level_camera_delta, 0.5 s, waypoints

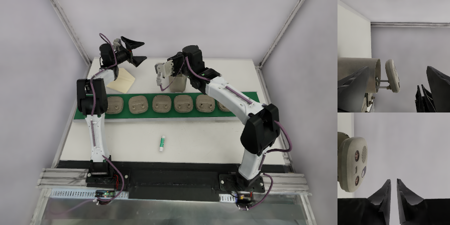R 42 548 616, -45 33 83, -15 -94 30, 8. L -146 634 749, 76 2 65, 0 -100 3, 88. Camera 844, -1 87 50, 100 1 0

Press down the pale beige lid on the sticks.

R503599513473498482492 L500500500500500500501
